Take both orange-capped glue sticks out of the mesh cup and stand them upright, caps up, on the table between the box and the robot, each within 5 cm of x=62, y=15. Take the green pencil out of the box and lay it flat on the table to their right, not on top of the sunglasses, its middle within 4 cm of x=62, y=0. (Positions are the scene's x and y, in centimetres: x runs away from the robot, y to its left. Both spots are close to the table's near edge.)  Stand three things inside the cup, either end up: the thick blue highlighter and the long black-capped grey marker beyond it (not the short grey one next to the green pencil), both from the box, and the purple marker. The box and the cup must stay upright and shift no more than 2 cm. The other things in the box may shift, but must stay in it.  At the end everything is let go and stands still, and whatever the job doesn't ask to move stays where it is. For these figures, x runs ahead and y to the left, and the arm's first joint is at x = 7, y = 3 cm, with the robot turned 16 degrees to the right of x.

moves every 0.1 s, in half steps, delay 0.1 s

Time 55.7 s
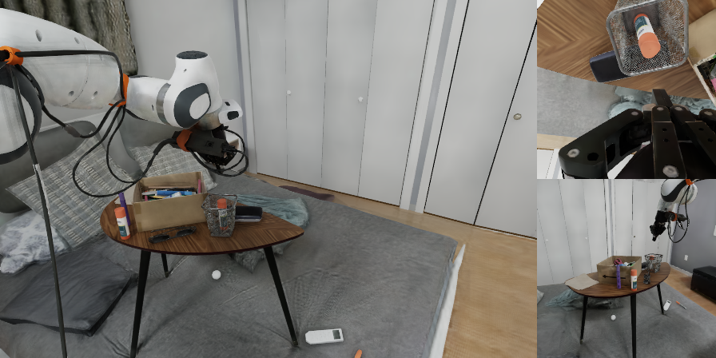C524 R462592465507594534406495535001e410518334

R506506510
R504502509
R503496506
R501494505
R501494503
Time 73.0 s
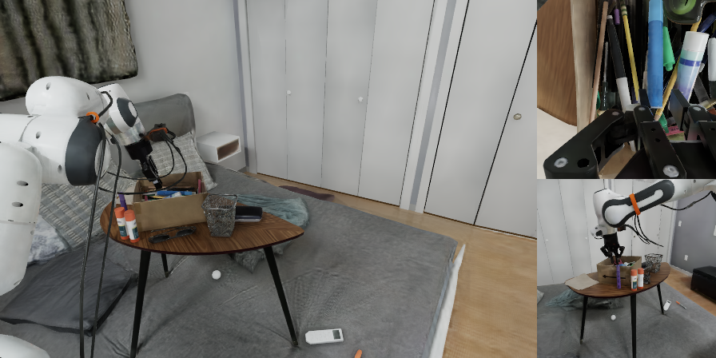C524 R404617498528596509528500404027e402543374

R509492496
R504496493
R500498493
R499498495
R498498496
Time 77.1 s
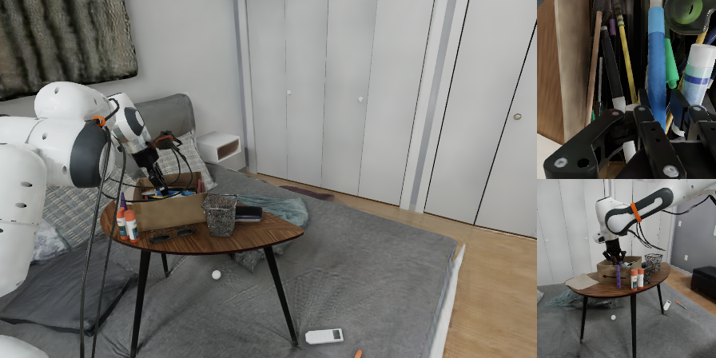C524 R408625498529595508527500404027e403544375

hold
hold
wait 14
R498498499500500500474
R498498499500500500474
R500498500500500500477
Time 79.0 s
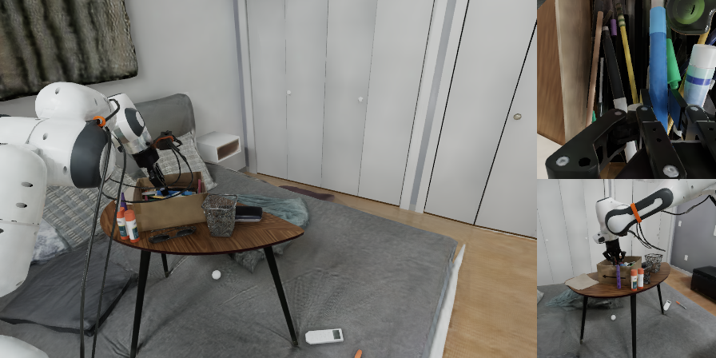C524 R408625499529595509527501404018e403544375

R500500500500500500488
R500500500500500500490
R500500500500500500490
R500476500500500500490
R500450500
R503410499499504506490
R505380496498506511490
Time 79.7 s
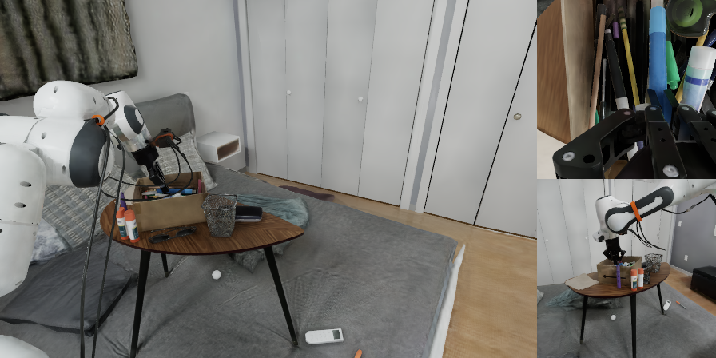C524 R408621499530595510526502403011e404543375

R516366484499514530490
R528366475502520545490
R550392462503526562490
R566418453506532570490
R574438448507534576490
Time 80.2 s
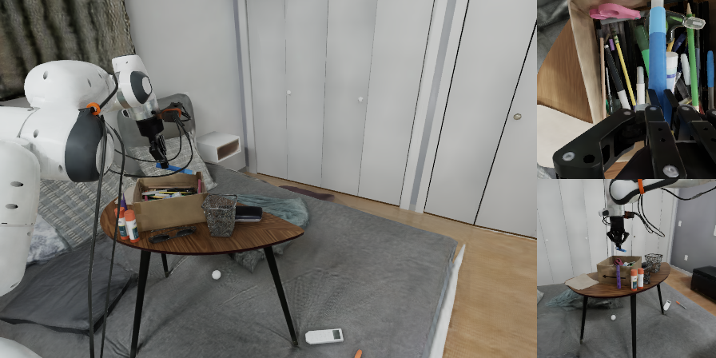C524 R413598496511599510511509401011e408539370

R571448444507534576490
R564452437507534576490
R558454436510534575490
R556460431511534573490
R558464427512536571490
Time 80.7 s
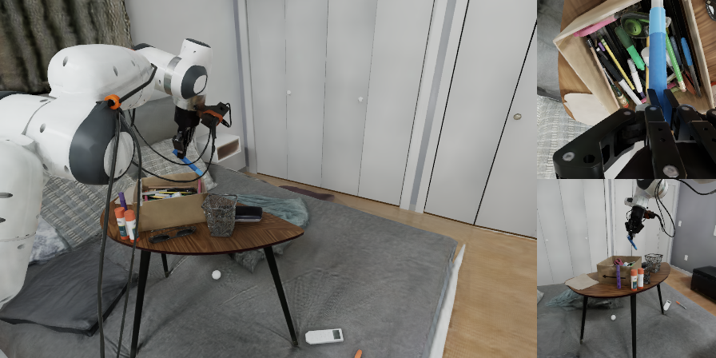C524 R430587486468593518479512403011e422533359

R561474422512536571490
R563482419513538570490
R568490419513538570490
R571494416514538568490
R565502438511526548490
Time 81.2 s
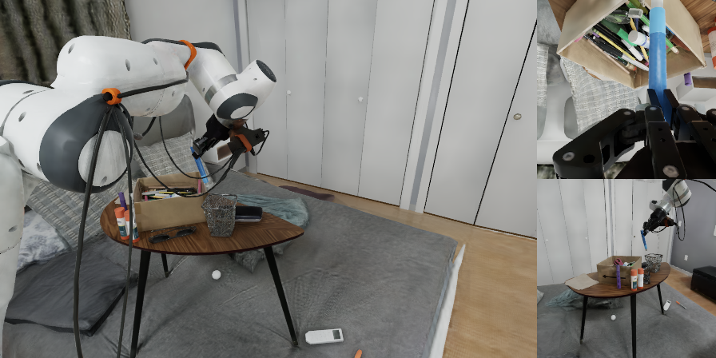C524 R445582473437568536451501413011e430528345

R560510463508514530490
R539506485507506516490
R521500503507500508490
R507494508508498507490
R504492509509496505490
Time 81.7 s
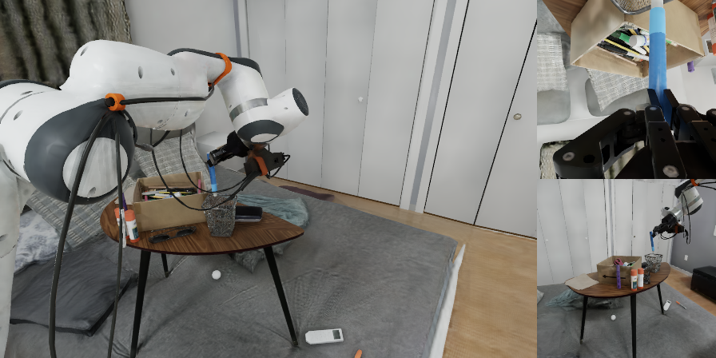C524 R456585466432558544442494419011e433528340

R504490509509496505490
R504490509509496505490
R504490509509496505490
R504490509509496505490
R505492507507498504490
R506494506
R504496505
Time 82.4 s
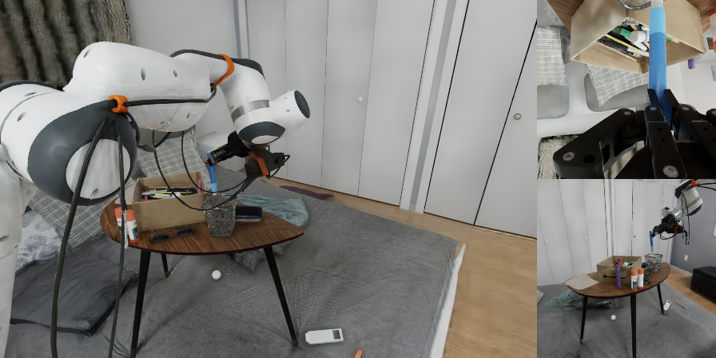C524 R456585467430555545443495418011e434528340

R502498504
R499498502
hold
hold
hold
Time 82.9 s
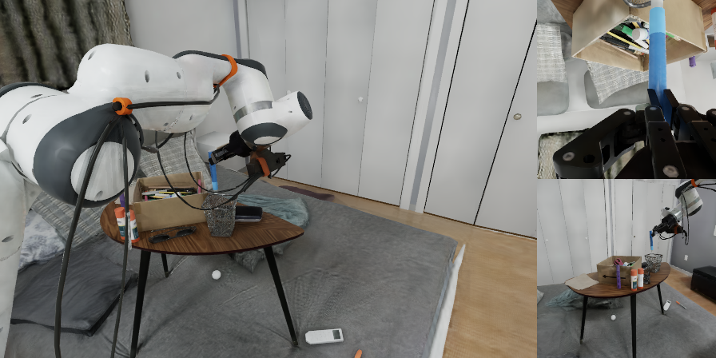C524 R456584467430554546443496418011e435529341

R497522501
R496544500
R495580501
R495610501
R496628502
R496632502
R496610502
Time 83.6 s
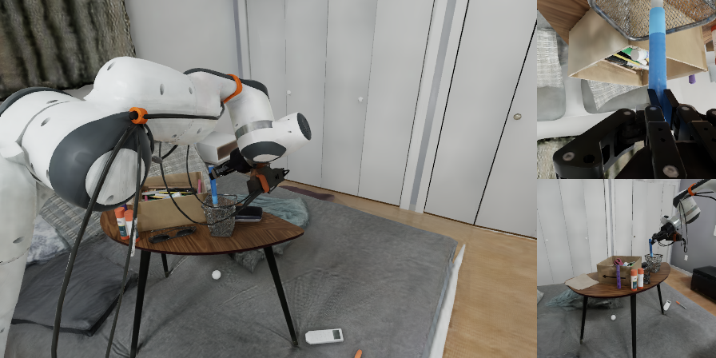C524 R455599467428554544444495417011e437531343

R499588502
R500564500
R500550500
R501538498
R501532498
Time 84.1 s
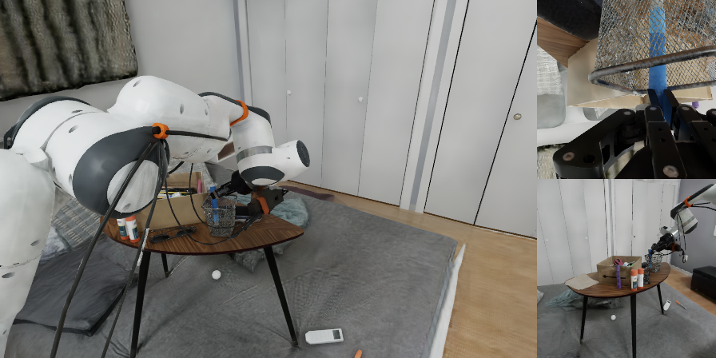C524 R455613468428553544445494417011e440535345

R501526498
R500522500
R498518499
R498514499
R499512497
